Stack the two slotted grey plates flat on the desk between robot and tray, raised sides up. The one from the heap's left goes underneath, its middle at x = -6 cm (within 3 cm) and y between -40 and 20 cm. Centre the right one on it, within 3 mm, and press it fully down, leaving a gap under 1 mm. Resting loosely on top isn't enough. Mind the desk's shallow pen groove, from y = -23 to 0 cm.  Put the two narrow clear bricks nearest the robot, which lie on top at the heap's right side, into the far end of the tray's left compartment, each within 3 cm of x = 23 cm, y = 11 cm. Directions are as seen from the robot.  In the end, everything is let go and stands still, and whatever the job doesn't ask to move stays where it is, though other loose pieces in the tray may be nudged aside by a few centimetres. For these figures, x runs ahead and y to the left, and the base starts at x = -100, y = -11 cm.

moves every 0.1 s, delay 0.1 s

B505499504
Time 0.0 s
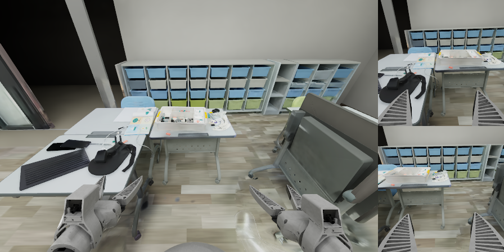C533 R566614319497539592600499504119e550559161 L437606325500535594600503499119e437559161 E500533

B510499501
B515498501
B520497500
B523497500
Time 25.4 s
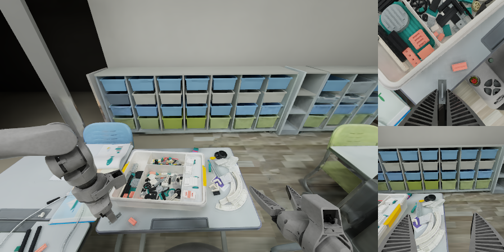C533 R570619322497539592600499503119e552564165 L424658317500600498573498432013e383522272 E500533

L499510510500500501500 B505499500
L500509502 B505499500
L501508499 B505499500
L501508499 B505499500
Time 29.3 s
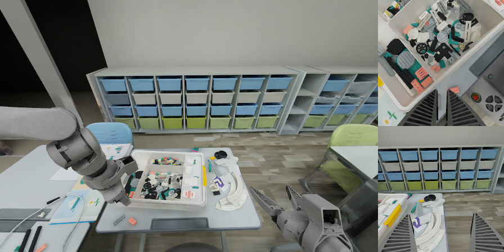C533 R570619322497539592600499503119e552564165 L439643327504599514570507428016e386508275 E500533

L533501513504502500500 B505499500
L522503505502502500500 B505499500
L521503505502502500500 B505499500
L528501511503502499500 B505499500
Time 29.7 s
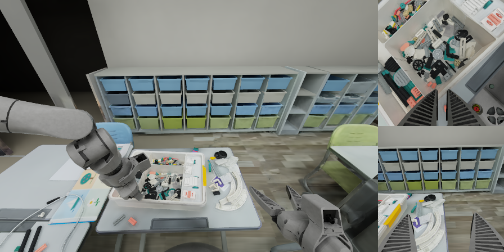C533 R570619322497539592600499503119e552564165 L450642332505598519568511428016e393504285 E500533

L532502512504502499500 B505499500
L521503506 B505499500
L522503506502502500500 B505499500
L529502512503502500500 B505499500
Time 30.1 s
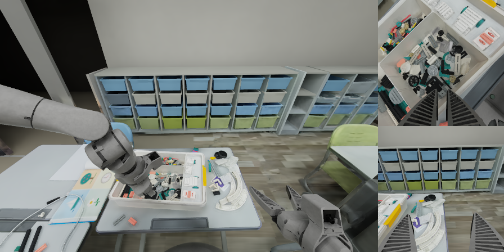C533 R570619322497539592600499503119e552564165 L461642337507597524567514427016e400503293 E500533

L532503513504502499500 B505499500
L521504507e512507515 B505499500
L518511508502501500500 B505499500
L518517511503502500500 B505499500
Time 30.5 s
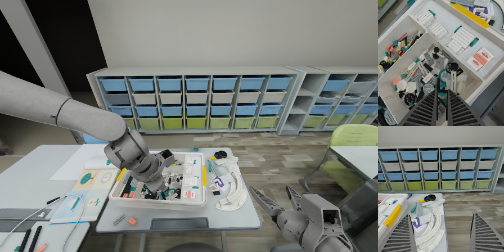C533 R570619322497539592600499503119e552564165 L472643342509595529565517426016e407504300 E500533

L519517510503502500500 B505499500
L515513510503501500500 B505499500
L510509506 B505499500
L505509505502501500500 B505499500
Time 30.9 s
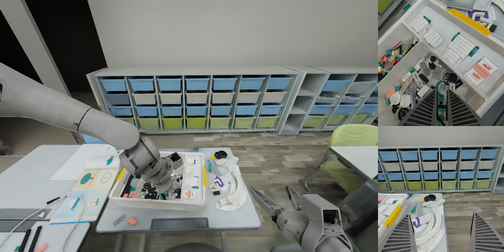C533 R570619322497539592600499503119e552564165 L479648346510594533564519426016e413508307 E500533

L503509506 B505499500
L502510505502501500500 B505499500
L501508504 B505499500
L500507502 B505499500
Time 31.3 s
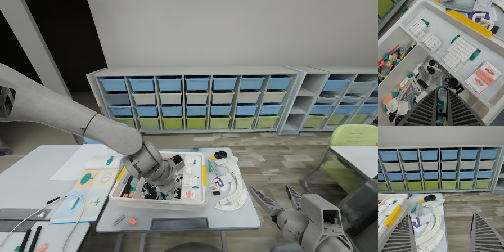C533 R570619322497539592600499503119e552564165 L481651348511593535563521425016e414511309 E500533

L500506503 B505499500
L501506503 B505499500
L501505503501500500500 B505499500
L501505503 B505499500
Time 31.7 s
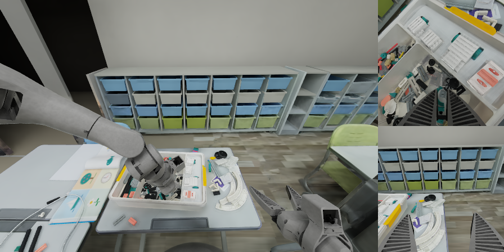C533 R570619322497539592600499503119e552564165 L481654349511593536563521425016e415513310 E500533

L500503502 B505499500
B505499500
B505499500
B505499500
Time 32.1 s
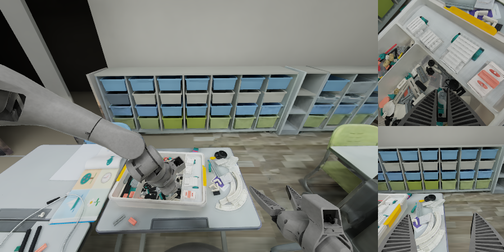C533 R570619322497539592600499503119e552564165 L482654350511593536563522425016e416514310 E500533

B505499500
B505499500
B505499500
B505499500
L503507505501501499500 B505499500
L506512508 B505499500
L506514504 B505499500
L505507501 B505499500
L504506502 B505499500
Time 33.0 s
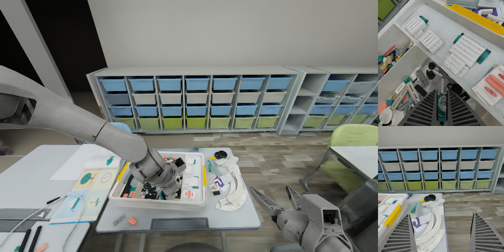C533 R570619322497539592600499503119e552564165 L483658353511592537563523425016e418517312 E500533

L504507503 B505499500
L504507502 B505499500
L503504501 B505499500
L503504501 B505499500
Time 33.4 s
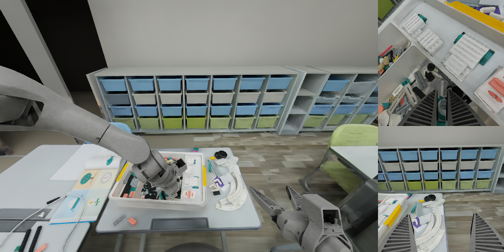C533 R570619322497539592600499503119e552564165 L483661354511592537563523425016e419519313 E500533

L503504501 B505499500
L503505501 B505499500
L503505501 B505499500
L503504500 B505499500
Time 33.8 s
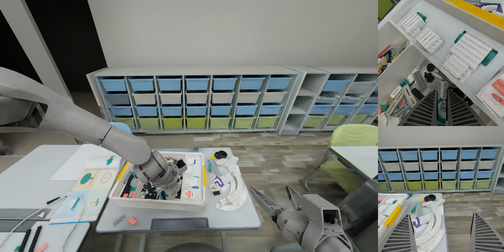C533 R570619322497539592600499503119e552564165 L483663355511592537562523425016e420520314 E500533

L503501500 B505499500
L502501499 B505499500
L502501499 B505499500
B505499500
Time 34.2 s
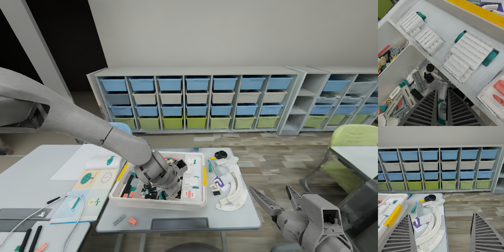C533 R570619322497539592600499503119e553564165 L484663355511592537562523425016e420520314 E500533

B505499500
B505499500
B505499500
B505499500
B505499500
B505499500
B505499500
B505499500
B505499500
L501500499499500500495 B505499500
L501500499499500500495 B505499500
L501501498499500500494 B505499500
L502501497499500500495 B505499500
L502501497499500500495 B505499500
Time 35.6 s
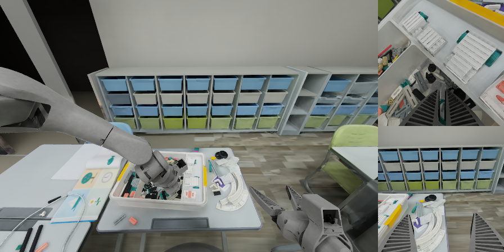C533 R570619322497539592600499503119e552564165 L484663356511592538562523425010e421520314 E500533

L501501496499500499495 B505499500
L501501496499500499495 B505499500
L501494494499500500506 B505499500
L500488492 B505499500
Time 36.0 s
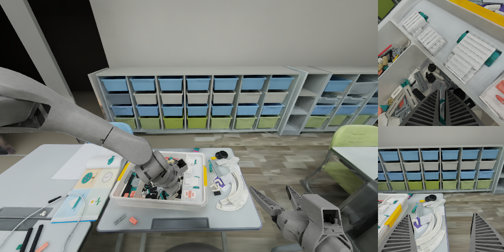C533 R570619322497539592600499503119e552564165 L484663355512592537563522425009e420519314 E500533

L496474490499504501500 B505499500
L493464488499507501500 B505499500
L482457494499511502500 B505499500
L472454503498514503500 B505499500
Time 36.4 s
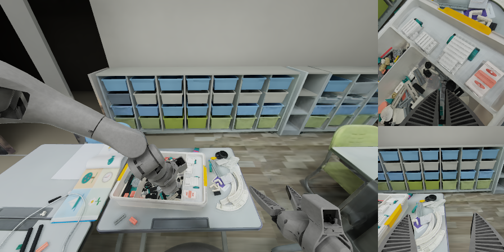C533 R570619322497539592600499503119e552564165 L483653349513593533556521420009e416512310 E500533

L468467518499511502500e471479471 B505499500
L468483527500508502500e476494479 B505499500
L467494525499507502500 B505499500
L479496517500504501500 B505499500
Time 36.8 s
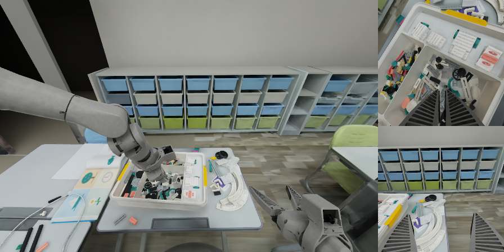C533 R570619322497539592600499503119e552564165 L472643354516595528541519411009e406504300 E500533

L479497517500503501500 B505499500
L474499521499506501500 B505499500
L471497527500506501500 B505499500
L481496519501503501500 B505499500
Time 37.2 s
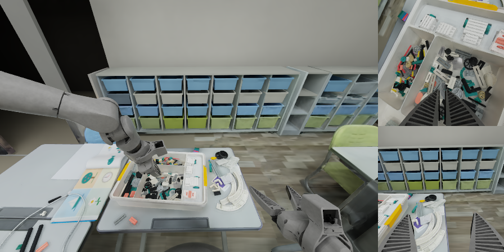C533 R570619322497539592600499503119e552564165 L462643361517595525533518407009e404503298 E500533

L482497519500504501500 B505499500
L476498522499507501500 B505499500
L472497527499507501500e497504500 B505499500
L482497518500504500500e497505500 B505499500
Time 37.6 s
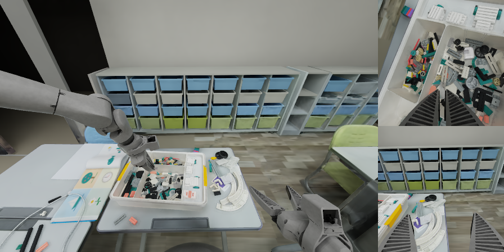C533 R570619322497539592600499503119e552564165 L453643370517596522525518405009e404503298 E500533

L481501515500504500500 B505499500
L475501519499506501500 B505499500
L472500524499507502500 B505499500
L482501515499504501500 B505499500
